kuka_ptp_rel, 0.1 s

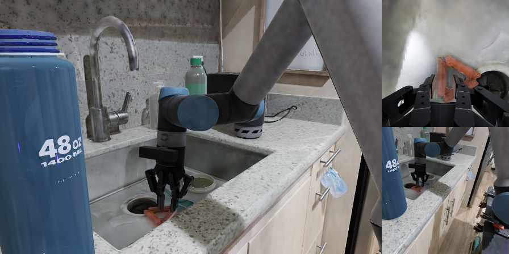R joints -204 -58 108 -133 -82 -129, 569 -70 39, -5 17 -98, 97 26 0, 28. Camera 142 382 410, 59 -77 -26, -79 -61 0

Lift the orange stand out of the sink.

PTP_REL {A1 0.05, A2 0.28, A3 0.20, A4 -0.55, A5 -0.04, A6 0.00}
